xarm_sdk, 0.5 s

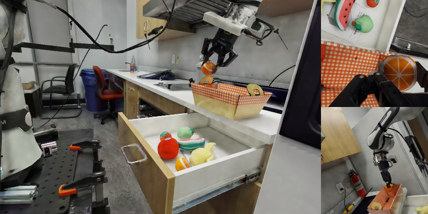R 640 56 375, -13 42 -90, -36 82 44, 49. Camera 220 -471 388, 37 89 -27, 93 -37 5
arm.set_servo_cartesian([639.9, 56.0, 375.4, 153.9, 2.8, -157.6])
arm.set_gripper_position(474)

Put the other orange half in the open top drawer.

arm.set_servo_cartesian([474.8, 84.3, 345.3, 177.4, -13.5, -149.9])
arm.set_gripper_position(82)
